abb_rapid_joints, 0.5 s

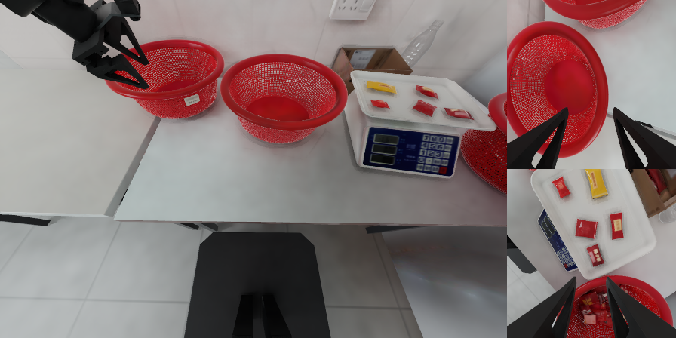R joints -128 77 121 -71 -108 60 88, 496 -506 212, 19 24 -95, 80 -61 1, 45. L joints 98 -61 -88 93 78 -48 -64, 571 279 176, 33 -29 -90, -94 -17 -29, 66. Torso joints 160. Base. Camera 221 25 348, 49 0 -87, 1 -100 1
T_ROB_R: MoveAbsJ [-127.6,77.4,120.9,-71.0,-108.5,60.1,87.5], vmax, fine, tool0;
T_ROB_R: g_MoveTo 44.8;
T_ROB_L: MoveAbsJ [97.6,-61.4,-88.1,92.7,78.4,-48.3,-64.0], vmax, fine, tool0;
T_ROB_L: g_MoveTo 65.7;
Set_torso [159.9];
Set_base [0.0,0.0,0.0];

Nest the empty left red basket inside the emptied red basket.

T_ROB_R: MoveAbsJ [-127.6,77.4,120.3,-71.0,-108.5,60.1,87.7], vmax, fine, tool0;
T_ROB_R: g_MoveTo 45.0;
T_ROB_L: MoveAbsJ [97.5,-61.0,-87.9,93.1,78.3,-48.4,-64.0], vmax, fine, tool0;
T_ROB_L: g_MoveTo 65.0;
